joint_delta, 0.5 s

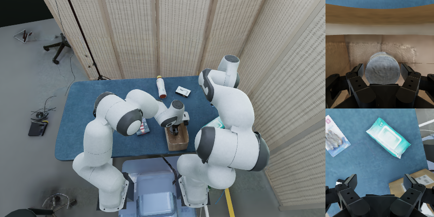R joints -9 -18 -9 -137 -3 119 47, 424 -390 304, 0 1 -100, -95 31 0, 85. L joints -32 25 -16 -130 15 153 -21, 349 -153 37, 0 0 -100, -99 -11 0, 69. Camera -197 -32 1198, 53 -4 -85, -4 -100 1

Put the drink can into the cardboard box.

L516437476492459447528499
